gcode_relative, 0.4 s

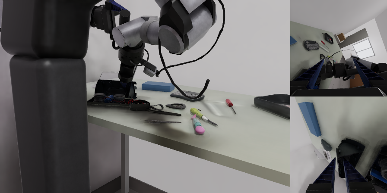R 330 54 61, 49 47 -74, -71 -27 -65, 25. L 359 67 297, 27 -95 -16, -43 -26 87, 102. Camera -459 -654 256, 77 59 -23, 61 -79 2

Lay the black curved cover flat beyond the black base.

T1 G91 G1 X-18.7 Y-18.1 Z42.8 A0.0 B-0.2 C-0.3 S59.7
T2 G91 G1 X0.0 Y0.0 Z0.0 A0.0 B0.0 C0.0 S103.0
